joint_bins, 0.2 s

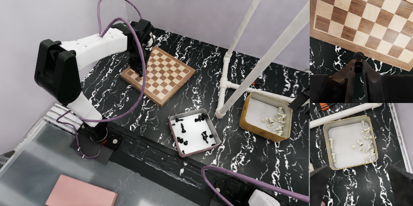R joints -6 59 66 -44 5 3, 292 -352 268, 79 -19 -58, -22 -98 2, 92. L joints -11 86 69 -50 -9 -14, 312 254 122, 41 5 -91, 7 -100 -3, 12. Camera -120 -10 712, 45 20 -87, 42 -91 1

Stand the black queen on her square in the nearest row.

128 128 128 128 128 128 254 129 130 117 140 129 129 12
